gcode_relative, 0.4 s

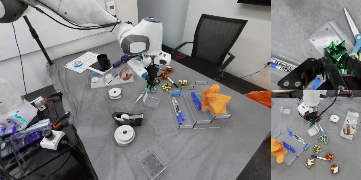R 632 -306 126, 0 0 -100, 19 98 0, 25. Camera 263 -724 617, 40 62 -67, 81 -58 -6

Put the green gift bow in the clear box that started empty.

G91 G1 X0.3 Y0.0 Z-0.1 A0.0 B0.0 C0.0 S24.6
